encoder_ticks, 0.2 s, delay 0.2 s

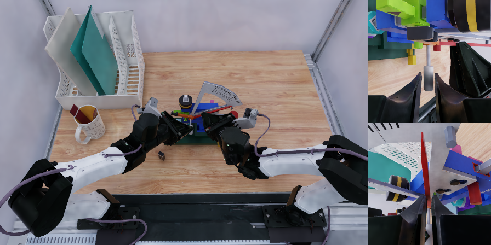R joints 58 82 30 42 46 68, 292 -24 176, 97 20 -12, -1 -49 -87, 6. L joints -40 67 27 19 2 -67, 258 41 153, 69 -63 -36, 0 -50 87, 13. Camera -200 51 920, 53 0 -85, -1 -100 -1
2707,2979,2390,2530,2570,2826,6,1595,2809,2361,2265,2072,1288,13

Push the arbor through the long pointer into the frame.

2707,2979,2390,2532,2570,2826,0,1609,2834,2375,2276,2084,1294,0
